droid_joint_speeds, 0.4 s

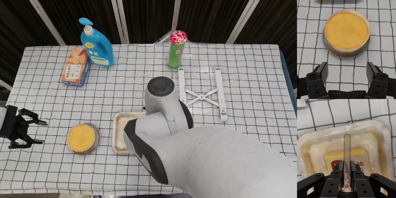R joints 35 12 -6 -139 5 146 76, 412 -20 85, -8 -1 -100, -99 11 8, 8. L joints -66 15 104 -146 -43 115 109, 335 410 154, 5 -50 -87, -100 -10 0, 55. Camera 227 -13 839, 38 5 -92, 10 -100 -2

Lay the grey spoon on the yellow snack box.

[0.00, 0.11, 0.14, 0.12, 0.01, -0.03, -0.37, 1.00, 0.00, 0.00, 0.00, 0.00, 0.00, 0.00, 0.00, 0.35]
